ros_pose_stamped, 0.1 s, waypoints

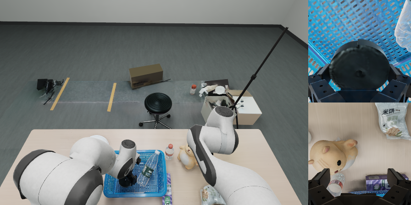R 349 -248 304, -1 0 -100, -100 -3 1, 85. L 239 174 61, -23 11 -97, -45 -89 1, 80. Camera -74 1 1110, 68 4 -73, 8 -100 2
right_pose: {position: {x: 0.3485, y: -0.2480, z: 0.3037}, orientation: {x: 0.716, y: -0.698, z: -0.002, w: 0.003}}
right_gripper: {position: 0.0849}
left_pose: {position: {x: 0.2394, y: 0.1744, z: 0.0607}, orientation: {x: -0.965, y: 0.231, z: 0.123, w: 0.025}}
left_gripper: {position: 0.0801}

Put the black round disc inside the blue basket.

right_pose: {position: {x: 0.3488, y: -0.2479, z: 0.3039}, orientation: {x: 0.719, y: -0.695, z: 0.000, w: 0.003}}
right_gripper: {position: 0.0847}
left_pose: {position: {x: 0.2382, y: 0.1739, z: 0.0385}, orientation: {x: -0.968, y: 0.219, z: 0.121, w: 0.024}}
left_gripper: {position: 0.0550}
